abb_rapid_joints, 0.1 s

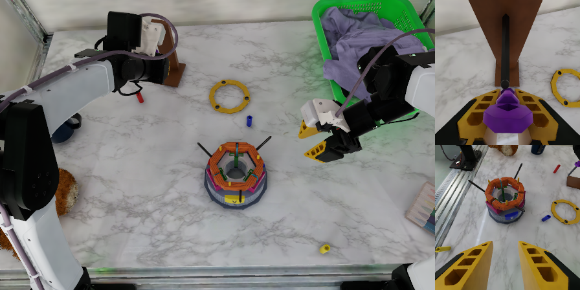R joints 8 99 71 -65 -48 -94, 281 -146 126, -11 73 -67, 99 15 1, 36. L joints -12 117 85 -17 1 2, 528 182 92, 64 -17 -75, -25 -97 0, 19. Camera -4 8 696, 45 4 -89, -1 -100 -5
T_ROB_R: MoveAbsJ [7.7,98.5,71.0,-64.7,-47.9,-94.2], vmax, fine, tool0;
T_ROB_R: g_MoveTo 36.0;
T_ROB_L: MoveAbsJ [-12.0,116.5,85.4,-16.6,0.6,1.6], vmax, fine, tool0;
T_ROB_L: g_MoveTo 18.7;

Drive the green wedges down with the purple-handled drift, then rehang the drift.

T_ROB_L: MoveAbsJ [-12.0,115.8,85.3,-16.0,0.8,1.7], vmax, fine, tool0;
T_ROB_L: g_MoveTo 0.0;
